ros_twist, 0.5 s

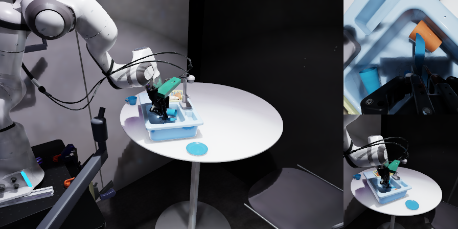R 624 -35 92, 26 -12 -96, -92 -35 -21, 14. Camera 39 -903 673, 51 71 -48, 81 -58 0

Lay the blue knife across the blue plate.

twist: {linear: {x: 0.024, y: -0.199, z: 0.041}, angular: {x: 0.20, y: 0.21, z: -0.30}}
gripper: {position: 0.000}
